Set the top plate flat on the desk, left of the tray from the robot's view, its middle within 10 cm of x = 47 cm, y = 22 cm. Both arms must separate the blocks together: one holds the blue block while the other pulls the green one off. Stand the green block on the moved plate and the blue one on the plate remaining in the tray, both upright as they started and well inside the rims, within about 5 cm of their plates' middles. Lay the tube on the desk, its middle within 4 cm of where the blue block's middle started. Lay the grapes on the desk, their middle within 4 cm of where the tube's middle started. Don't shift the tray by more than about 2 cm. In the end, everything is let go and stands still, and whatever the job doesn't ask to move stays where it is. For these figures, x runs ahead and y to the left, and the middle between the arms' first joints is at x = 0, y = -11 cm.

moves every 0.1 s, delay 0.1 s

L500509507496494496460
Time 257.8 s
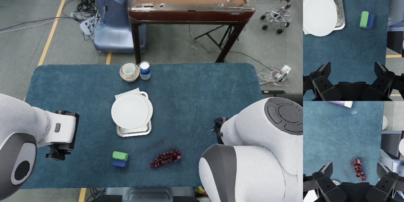C567 R554649263502600499499499400085e551563146 L430643270502600505497505400085e426563149

L500517515492487493460
L499523521489485491460
L501520523490486491460
L502517519491486491461
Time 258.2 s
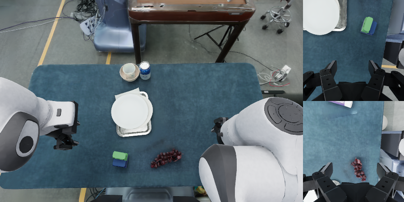C567 R554649263502600499499499400085e551563146 L430651276512599495515493401058e426558162

L500517518491485491471
L500519518491485491481
L500519519491486491490
L501519519490486492500
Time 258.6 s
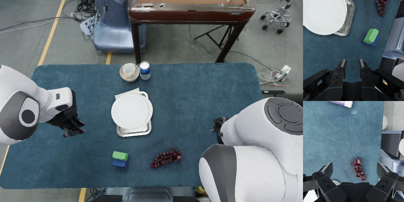C567 R554649263502600499499499400085e551563146 L430659283527595487534478409024e425555180

L501518520490486491500
L501519520491486491500
L500519519491485491500
L500519518491485491500
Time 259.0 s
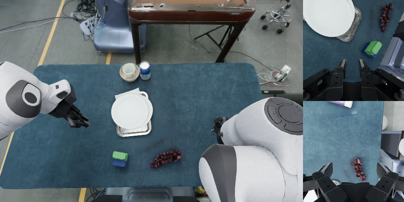C567 R554649263502600499499499400085e551563146 L430668291543589482549460422024e423556198

L500518520491486491500
L500519520490486491500
L501518520490486491500
L501519520491486491500
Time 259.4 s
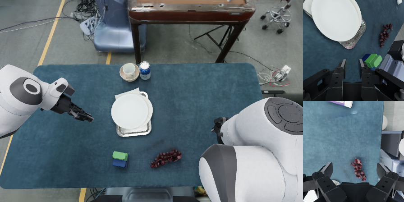C567 R554649263502600499499499400085e551563146 L430676298558579481558443441024e421560213

L500519520491485491500
L500519520491485491500
L500519520491486491500
L500518520491486491500
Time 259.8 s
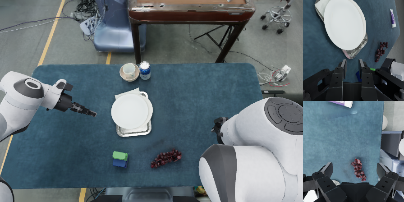C567 R554649263502600499499499400085e551563146 L430685306572568485560429464024e418567227

L500519520491485491500
L500521520491485491500
L502523520491486491500
L504524518493489493500
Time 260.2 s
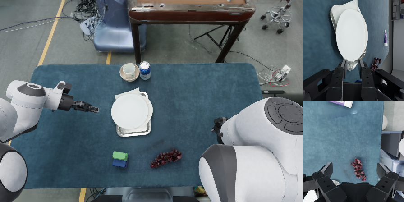C567 R554649263502600499499499400085e551563146 L430693314582557494556418487024e415575237

L505522514495492495500
L505517509496493496500
L502509506498496498500
L501508503
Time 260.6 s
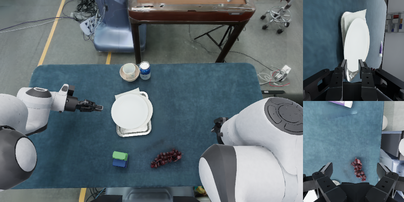C567 R554649263502600499499499400085e551563146 L431702318586550500550414500024e412582244

L503509502
L504512501
L503510501
L502507502
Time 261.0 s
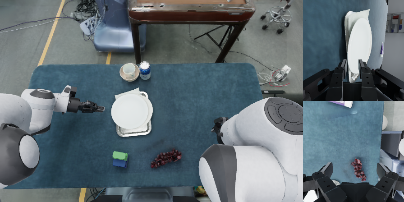C567 R554649263502600499499499400085e551563146 L433706318586550500550414500024e412584246

L502506502
L503508501
L503508501
L502505502
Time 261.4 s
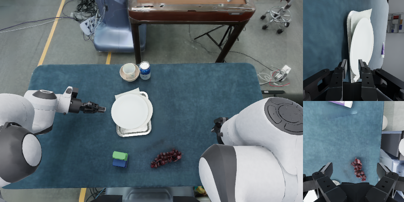C567 R554649263502600499499499400085e551563146 L433708318586550500550414500024e412586247

L501502502
hold
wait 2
L508506502
L514510502
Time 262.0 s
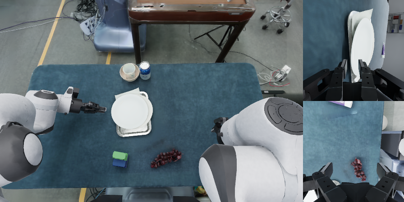C567 R554649263502600499499499400085e551563146 L434709319586550500550414500024e413586247

L516512502
L508506501
L504502501
L505503501
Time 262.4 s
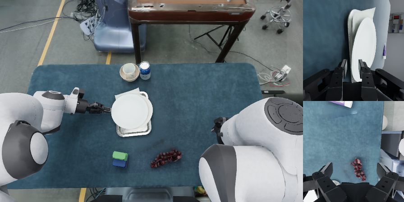C567 R554649263502600499499499400085e551563146 L439712320586550500550414500024e414588249

L508505501
L507506500
L505504500
L505503501
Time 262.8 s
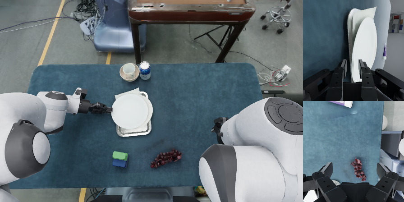C567 R554649263502600499499499400085e551563146 L442714320586550500550414500024e415589250

L506504501
L504504501
L501502500
hold
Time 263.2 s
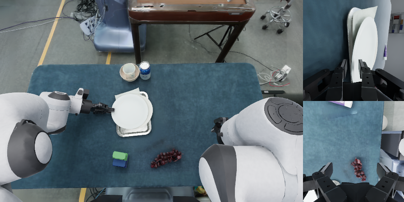C567 R554649263502600499499499400085e551563146 L444715320586550500550414500024e415589250

hold
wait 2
L500499500500499499476
L500499500500499499476
L500500500500500500479
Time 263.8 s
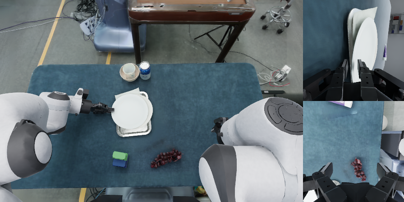C567 R554649263502600499499499400085e551563146 L444715320587550501550413500016e415589250

L500500500500500500489
hold
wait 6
L500490500500500497496
L500479500500500493496
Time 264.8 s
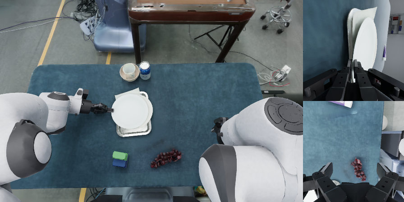C567 R554649263502600499499499400085e551563146 L444715320587549501549413501004e415589250

L500470500500500491496
L499471501500500492500
L501482500500501495500
L500493500
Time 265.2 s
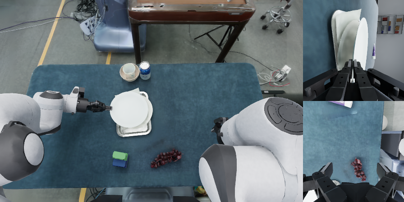C567 R554649263502600499499499400085e551563146 L444705320592540501540408500003e412587248

hold
hold
L500497501
L500498501
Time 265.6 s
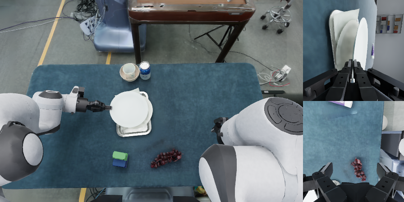C567 R554649263502600499499499400085e551563146 L444705320592539501539408500003e412587248

hold
hold
L486500496
L473501492500500501497
L464501489
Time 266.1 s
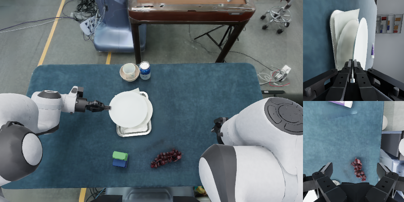C567 R554649263502600499499499400085e551563146 L441704319592540501540408500003e411587248

L467501490
L471501491500500501497
L470502492
L469501491500501501497
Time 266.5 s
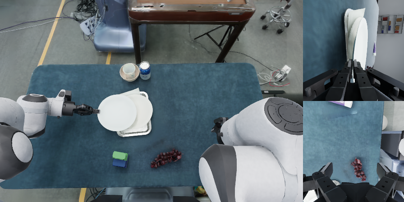C567 R554649263502600499499499400085e551563146 L426705315591541501541409501003e406587246

L469502491
L469502491500500501497
L469502491
L469501491500500501497
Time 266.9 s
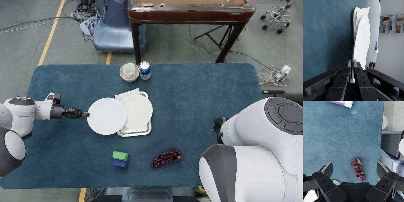C567 R554649263502600499499499400085e551563146 L413705310591542501542409501003e401589245

L469502491
L469503491500501501497
L469502491
L468502492501501501497
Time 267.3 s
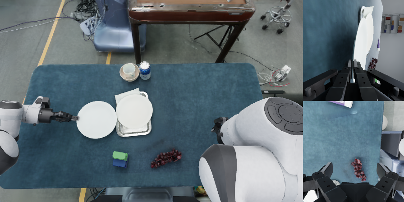C567 R554649263502600499499499400085e551563146 L400706306590543501543410501003e396591245

L469503492501500501497
L483503495
L486505496
L486508496500501501497
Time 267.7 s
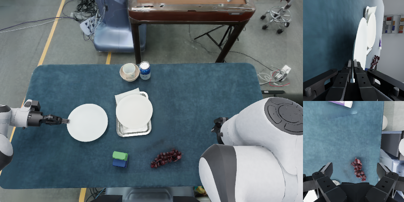C567 R554649263502600499499499400085e551563146 L389707303590544501544410501003e391593244

L481509495
L488504496
L495505499
L498508501
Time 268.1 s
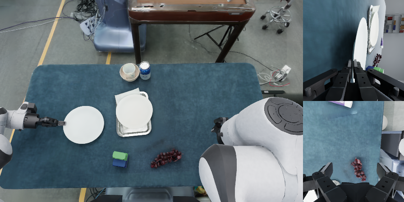C567 R554649263502600499499499400085e551563146 L383709301589545501545411501003e388596244

L496511500
L495509500
L496507500
L497506500
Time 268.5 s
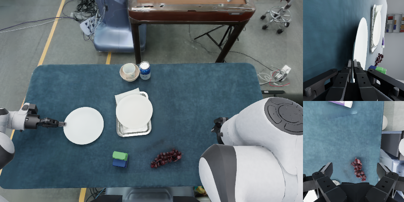C567 R554649263502600499499499400085e551563146 L382713300589545501545411501003e387599245

L497507500
L497507500
L498505500
L499503500
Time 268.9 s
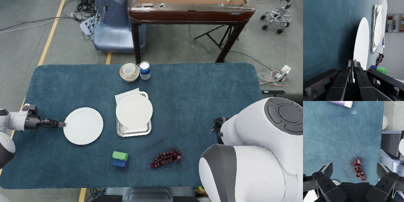C567 R554649263502600499499499400085e551563146 L381715300590544501544410501003e386600246

L499502500
L499503500
L499503500
L499502500
L499502500
L499502500
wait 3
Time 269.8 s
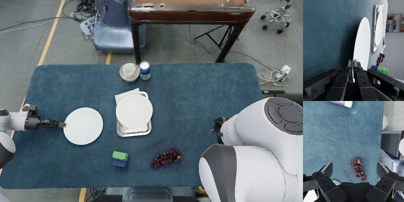C567 R554649263502600499499499400085e551563146 L381715300589545501545411500003e386601246

hold
L496497501500500500540
L492494501500500500540
L485487500500500500540
L482482499499500499540
